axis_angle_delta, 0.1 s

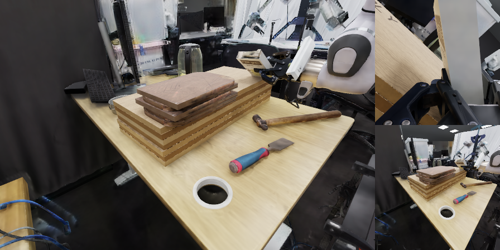R 585 -165 186, 100 10 0, 7 -72 69, 43. Camera 164 513 357, 70 -51 -50, -61 -79 -4

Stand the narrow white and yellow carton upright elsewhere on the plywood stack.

position: 0.4 -0.8 0.9; rotation: 0.99 0.14 0.05 8.5; gripper: 4.2
